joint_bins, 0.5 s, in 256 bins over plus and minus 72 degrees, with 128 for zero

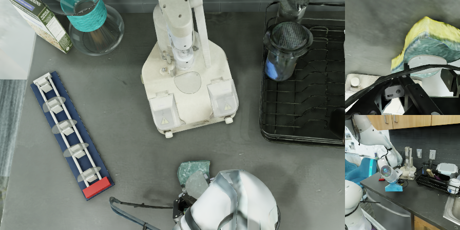R joints 9 -1 -6 -156 131 158 -154, 444 30 34, 60 30 -74, -46 89 -1, 50. Camera 323 -10 888, 31 11 -95, 3 -99 -10

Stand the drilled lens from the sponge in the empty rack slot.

129 124 128 127 124 130 133 29
